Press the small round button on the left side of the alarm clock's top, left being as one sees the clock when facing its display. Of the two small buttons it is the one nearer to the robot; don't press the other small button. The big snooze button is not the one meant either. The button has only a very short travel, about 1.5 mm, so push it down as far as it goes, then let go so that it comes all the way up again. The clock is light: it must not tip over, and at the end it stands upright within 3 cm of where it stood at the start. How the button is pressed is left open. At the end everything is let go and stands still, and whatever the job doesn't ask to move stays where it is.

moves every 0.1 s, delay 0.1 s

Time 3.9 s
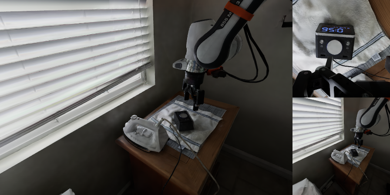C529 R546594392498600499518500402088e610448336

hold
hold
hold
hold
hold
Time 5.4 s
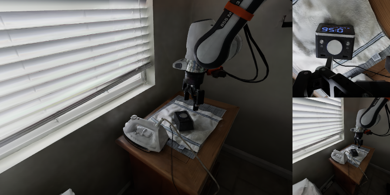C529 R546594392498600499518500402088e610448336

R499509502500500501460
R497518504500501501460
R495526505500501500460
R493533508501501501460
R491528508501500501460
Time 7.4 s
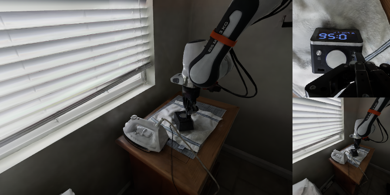C529 R546610393500600499516499401000e601459341

R494506503501499503500
R493506503501499503500
R495505502
R497504502
R498502501
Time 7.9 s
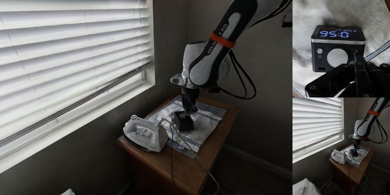C529 R544611394498600500516500401000e601460342

hold
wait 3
R500502501
R499505502
R499507502
R499509502
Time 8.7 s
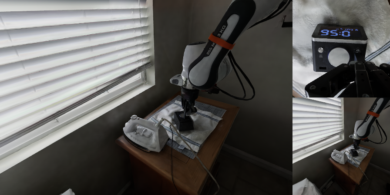C529 R544612394497600500516500401000e601461343

R499510501
R499511501
R499512501
R499514501
R499514501
R499514501
R500514501
R500514501
R500514501
R500514501
R500514501
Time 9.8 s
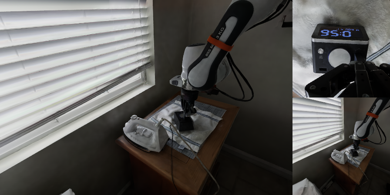C529 R543613394497600500516500401000e601461343

R500514501
R500497501
R500479501
R500462500
R502446499
R505442497499500498540
R510444494499500497540
R513460492499500496540
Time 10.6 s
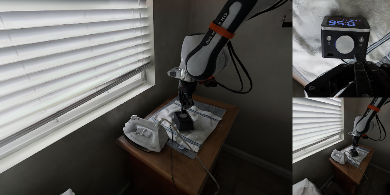C529 R540602396494600500516501401007e604457341

R515476490500500496540
R515489490500500496540
R514495491500500496540
R513496493500501496540
R512495494500501496539
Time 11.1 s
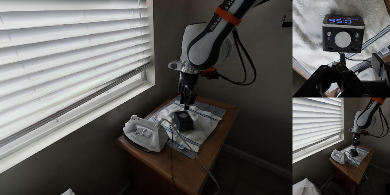C529 R541596396495600500517500401054e607452339

R510494495500501497529
R506494496500501498520
R503495497500500499511
R502497499
hold
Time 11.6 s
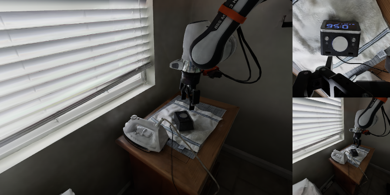C529 R543594394498600500516500401088e608450337

hold
R499502501
R498502501
R498502501
R498502501
R498502501
R498502501
R498502501
R498502501
R498502501
R498502501
R498502501
R498502501
R498501501
R498501501
hold
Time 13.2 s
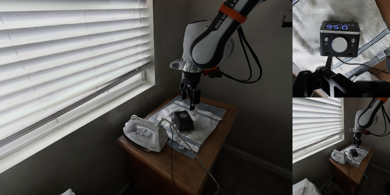C529 R544595394498600500516500401088e608450337

hold
hold
hold
hold
hold
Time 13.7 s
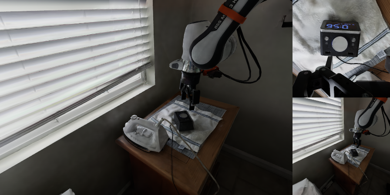C529 R543595394498600500516500401088e608450337

hold
hold
hold
hold
hold
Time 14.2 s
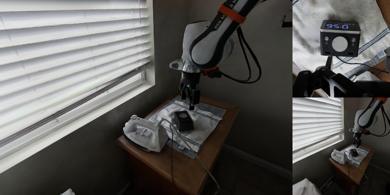C529 R543595394498600500516500401088e608450337

hold
hold
hold
hold
hold
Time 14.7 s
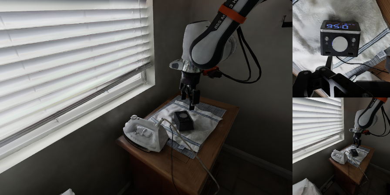C529 R543595394498600500516500401088e608450337

done
